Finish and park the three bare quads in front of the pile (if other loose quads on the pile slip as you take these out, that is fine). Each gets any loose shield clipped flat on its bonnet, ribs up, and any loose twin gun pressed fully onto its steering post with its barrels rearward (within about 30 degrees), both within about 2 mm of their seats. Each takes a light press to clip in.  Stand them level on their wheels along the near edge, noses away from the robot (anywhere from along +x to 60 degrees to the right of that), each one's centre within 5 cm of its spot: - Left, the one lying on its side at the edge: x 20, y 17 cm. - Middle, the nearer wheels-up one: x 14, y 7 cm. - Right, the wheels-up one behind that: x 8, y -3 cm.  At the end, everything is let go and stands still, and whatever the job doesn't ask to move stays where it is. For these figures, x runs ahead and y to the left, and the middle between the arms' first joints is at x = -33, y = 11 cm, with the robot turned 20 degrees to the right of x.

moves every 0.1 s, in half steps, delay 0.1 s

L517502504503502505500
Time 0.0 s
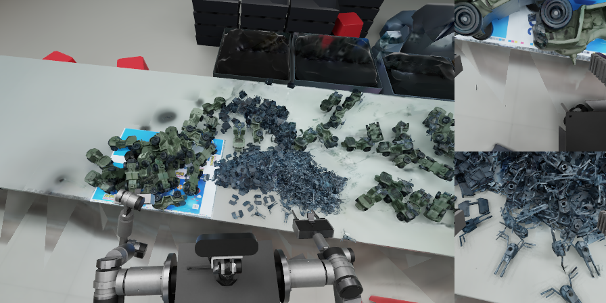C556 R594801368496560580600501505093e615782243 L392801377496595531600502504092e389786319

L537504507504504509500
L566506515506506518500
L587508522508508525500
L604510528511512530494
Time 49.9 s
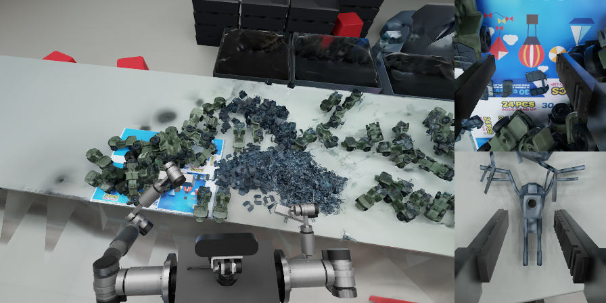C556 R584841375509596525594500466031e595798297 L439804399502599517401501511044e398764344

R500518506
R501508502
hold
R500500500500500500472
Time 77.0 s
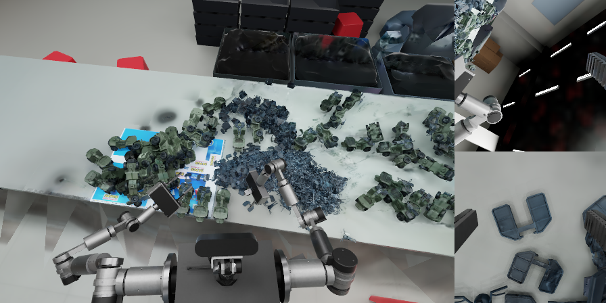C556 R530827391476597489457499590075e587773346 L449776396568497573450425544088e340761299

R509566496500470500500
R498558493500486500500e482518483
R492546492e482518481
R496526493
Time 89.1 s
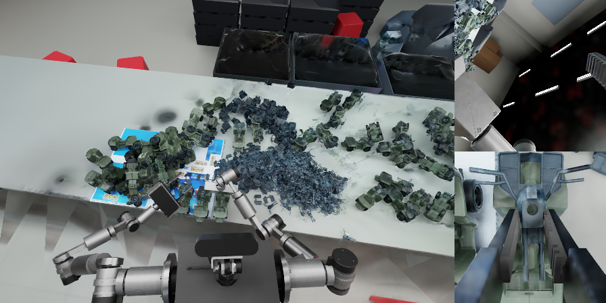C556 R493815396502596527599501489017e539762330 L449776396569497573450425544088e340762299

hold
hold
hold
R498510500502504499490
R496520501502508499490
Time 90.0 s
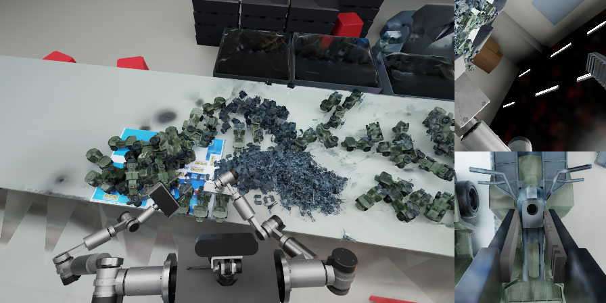C556 R493819396504596528599501484017e539763329 L449776396569497573450425544088e340762299

R500514500
R500514500
R502508500
hold
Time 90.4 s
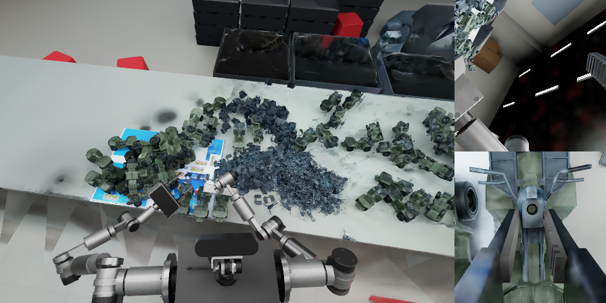C556 R492821397504596529599501484017e539763328 L449776396569497573450425544088e340762299

R499502496
R499502496
R501502496e506502508
Re506502508
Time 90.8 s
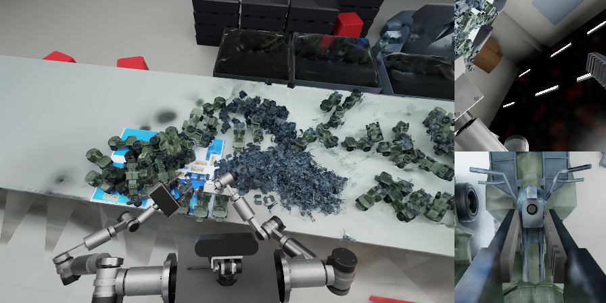C556 R492821397504596529599501484017e539764329 L449776396569497573450425544088e340762299

hold
hold
hold
R500502498498500500519
R500502498498500500519
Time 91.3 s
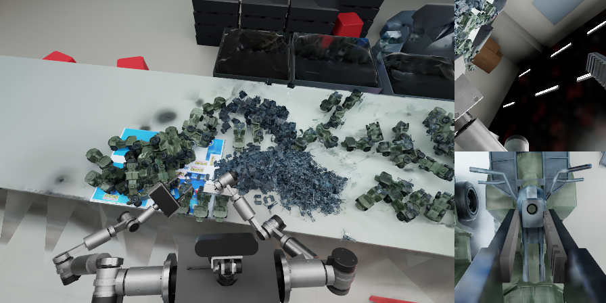C556 R492821397504596529599500485019e540764329 L449776396569497573450425544088e340762299

R500482498500500500514
R500460500
R533452492500500500512
R566450482500500500512
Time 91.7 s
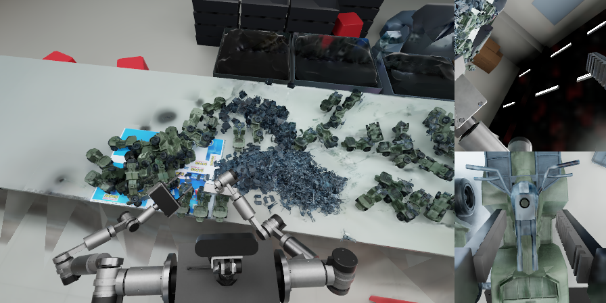C556 R494817396504596528599500484039e540764329 L449776396569497573450425544088e340762299

R598468471500502500516
R614480467500502500512
R612486466498500500506e565554494
R607488469e564544502
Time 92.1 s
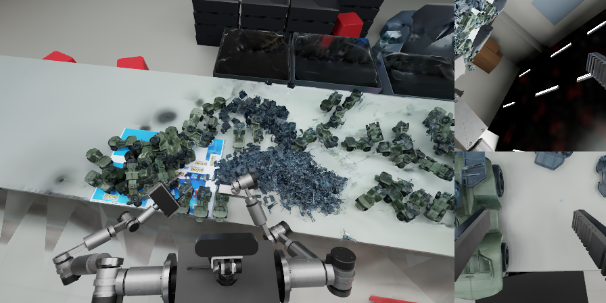C556 R514809390504596528599500484058e549774327 L449776396569497573450425544088e340762299

R578490476
R551494486
R524496494
R506500500
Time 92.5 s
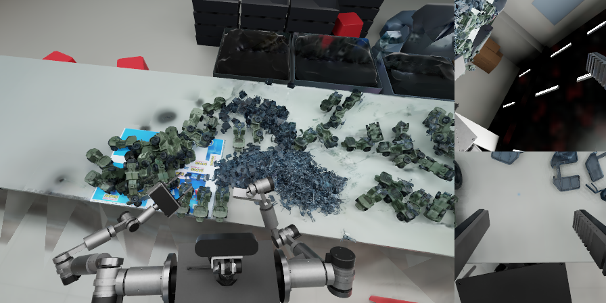C556 R529807385505596528599500484059e558780327 L449776396569497573450425544088e340762299

hold
hold
hold
hold
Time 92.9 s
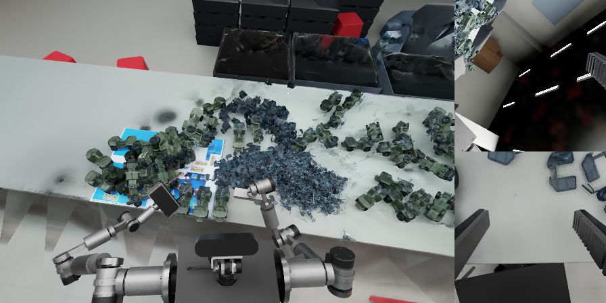C556 R530807385505596528599500484059e558781327 L449776396569497573450425544088e340762299

hold
hold
hold
hold
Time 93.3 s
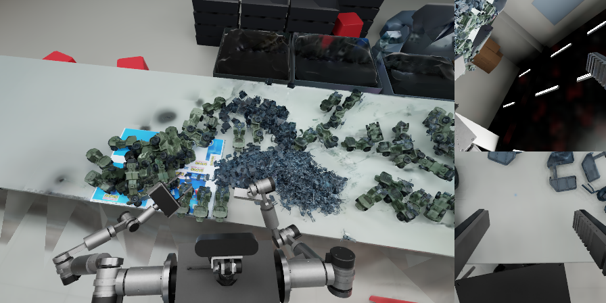C556 R530807385505596528599500484059e558781327 L449776396569497573450425544088e340762299

hold
hold
hold
hold
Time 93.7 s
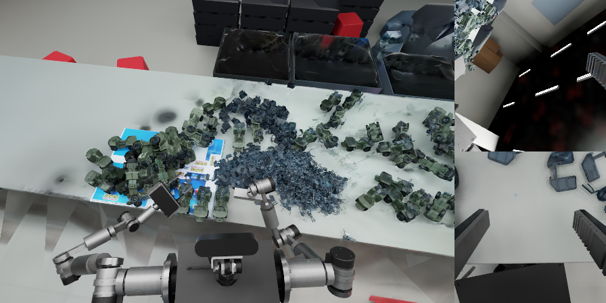C556 R530807385505596528599500484059e558781327 L449776396569497573450425544088e340762299

done
